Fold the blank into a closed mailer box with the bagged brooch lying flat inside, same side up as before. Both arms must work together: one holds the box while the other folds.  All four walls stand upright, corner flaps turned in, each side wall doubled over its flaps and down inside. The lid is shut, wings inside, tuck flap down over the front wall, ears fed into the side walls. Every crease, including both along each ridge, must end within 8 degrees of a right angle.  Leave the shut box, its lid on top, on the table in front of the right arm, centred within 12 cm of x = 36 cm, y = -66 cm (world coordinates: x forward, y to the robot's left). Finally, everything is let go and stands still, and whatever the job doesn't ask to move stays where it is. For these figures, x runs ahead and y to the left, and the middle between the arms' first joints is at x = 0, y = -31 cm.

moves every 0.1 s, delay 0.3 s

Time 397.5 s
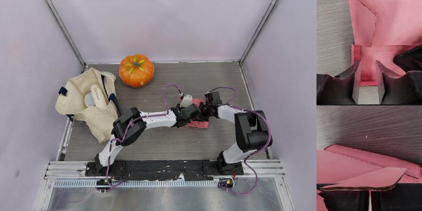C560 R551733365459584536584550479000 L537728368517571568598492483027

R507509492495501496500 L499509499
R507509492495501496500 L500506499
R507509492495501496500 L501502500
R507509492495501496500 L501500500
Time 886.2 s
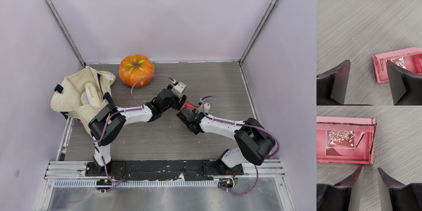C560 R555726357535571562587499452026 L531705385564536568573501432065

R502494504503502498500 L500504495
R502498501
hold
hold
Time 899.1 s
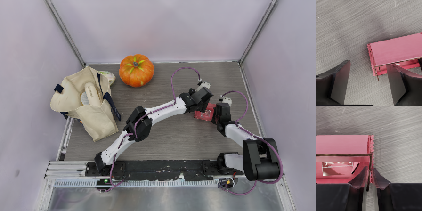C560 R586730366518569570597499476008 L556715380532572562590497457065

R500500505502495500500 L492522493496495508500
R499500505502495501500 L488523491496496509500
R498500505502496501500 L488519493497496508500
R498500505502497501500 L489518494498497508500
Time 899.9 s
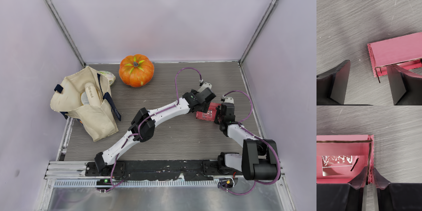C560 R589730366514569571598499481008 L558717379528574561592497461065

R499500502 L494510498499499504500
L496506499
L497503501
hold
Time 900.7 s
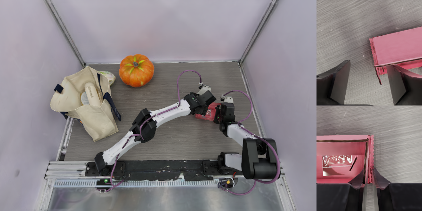C560 R588730367513568572598500483008 L556722378522576561593503463065

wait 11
L502503500
L502507501500499501500
L502511501499499503500
L502514502499498504500
L499515502499498504500
L495513501498498504500
L494510500498498504500
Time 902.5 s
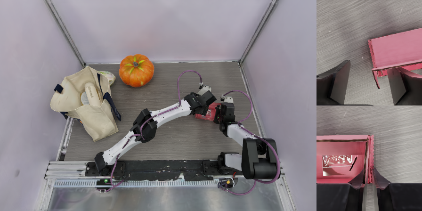C560 R588730367513568572598500483008 L557723378522576561593502463065

L496509501499498503500
L497508501
L496509500
L496507501
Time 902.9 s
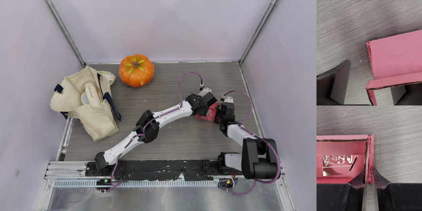C560 R588730367513568572598500483008 L557727379521577560593504463065

L496508501
L496510501
L497510500
L497507500
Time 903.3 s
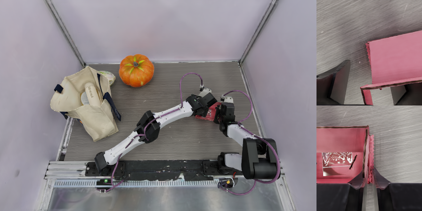C560 R588730367513568572598500483008 L557729379520578560593505463065

L499502501
L498502501
L499502501
L499503501
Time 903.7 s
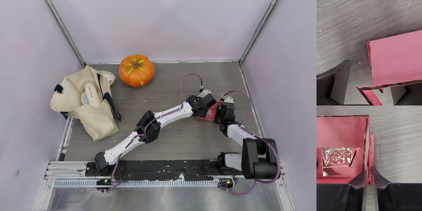C560 R588730367513568572598500483008 L557731379519578559593505463065

L498502501
L498502501
hold
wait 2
L500503500
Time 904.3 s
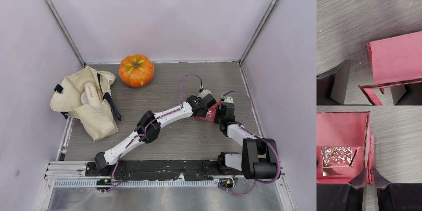C560 R588730367513568572598500483008 L557731379518578560593506464065

L500506500
L499508500
L499510500
L499510499
L498511498
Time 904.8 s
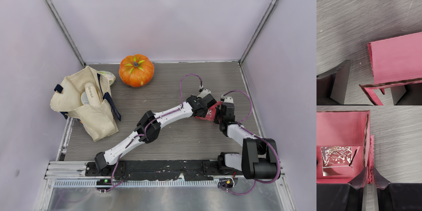C560 R588730367513568572598500483008 L557732379518578560593506464065

L496513496498501502500
L494515495497501502500
L494515494497501503500
L494515494496502503500
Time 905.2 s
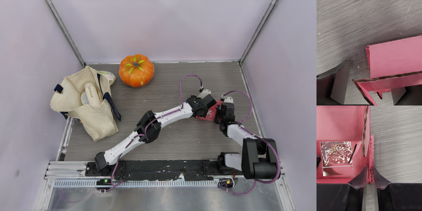C560 R588730367513568572598500483008 L558732380520576562594504465065

L493514494496502504500
L493514494496502504500
L493514494496502504500
L493515494496502504500
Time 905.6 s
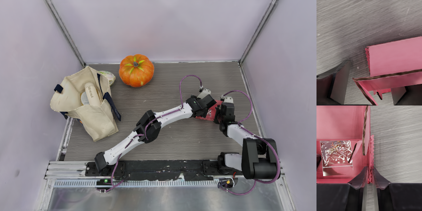C560 R588730367513568572598500483008 L558732380521575562594503465065

L493514494496502504500
L493514493496502504500
L492515493496502505500
L492514493496502505500
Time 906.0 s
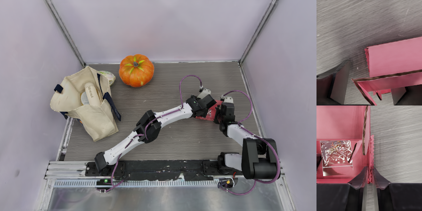C560 R588730367513568572598500483008 L559732380521575563594503465065

R500500500500500500516 L492514493495502505500
R500500500500500500516 L492514493495502505500
R500500500500500500513 L492514493495502505500
L492514493495502505500
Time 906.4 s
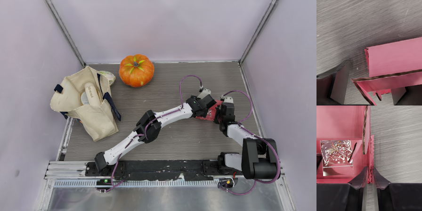C560 R588730367513568572598500483011 L559732380521575563594503465065

L492514493496502505500
L492514493496502505500
L492515493495502505500
L492514493495502505500
L492514493496502505500
L492514493496502505500
L492514493495502505500
L492514493495502505500
L492514493495502505500
L492514493496502505500
L492514493496502505500
R500495500 L492514493495502505500
R500490500 L492514493495502505500
R500485500 L492514493495502505500
R500479503 L492514493495502505500
R500480505 L492514493496502505500
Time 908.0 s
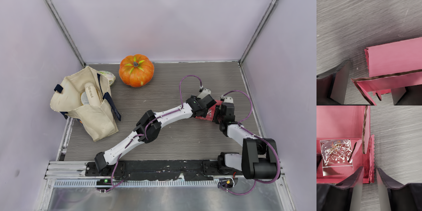C560 R588730366513569571598500483024 L559732380521575563594503465065

R500485505 L492514493496502505500
R500491504 L492514493495502505500
R500493503 L492514493495502505500
R500492505 L492514493495502505500
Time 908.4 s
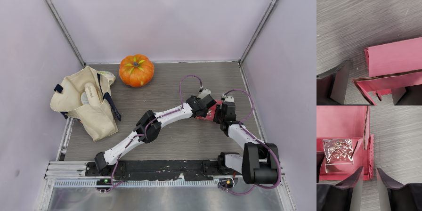C560 R588727366513569571598500483024 L559732380521575563594503465065

R500492506 L492514493496502505500
R500493505 L492514493496502505500
R500495503 L492514493495502505500
R500498501 L492514493495502505500
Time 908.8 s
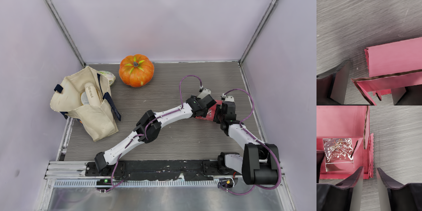C560 R588726366513569571598500483024 L559732380521575563594503465065

L492514493495502505500
L492514493496502505500
L492514493496502505500
R502497502503495500536 L492514493495502505500
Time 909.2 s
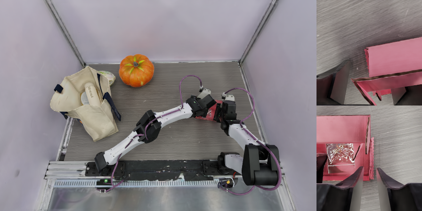C560 R588725367513568572598500483024 L559732380521575563594503465065

R504494504506490499536 L492514493495502505500
R506491506509485499527 L492514493495502505500
R504490507511481499500 L492514493496502505500
R498495506511484499500 L492514493496502505500
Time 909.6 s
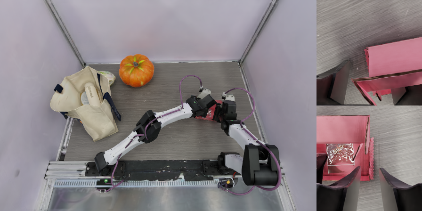C560 R589724367512568573599500484058 L559732380521575563594503465065

R493499504510487499500 L492514493495502505500
R489500505510491500500 L492514493495502505500
R490498506511494500500 L492514493495502505500
R493498505509496500500 L492514493496502505500
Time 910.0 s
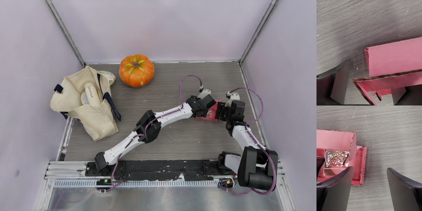C560 R592720370505561579600500493060 L559732380521575563594503465065

R494500503507497500500 L492514493496502505500
R494501501504497500500 L492514493495502505500
R494503499503497501500 L492514493495502505500
R494505497502497501500 L492514493495502505500
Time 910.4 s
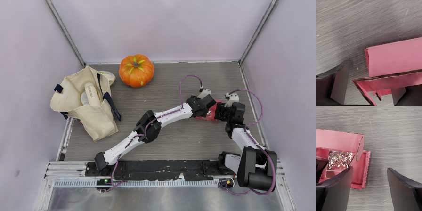C560 R591719371502554584600500497060 L559732380521575563594503465065

R494505497501497501500 L492514493496502505500
R495505497 L492514493495502505500
R497502499 L492514493495502505500
R498501500 L492514493495502505500
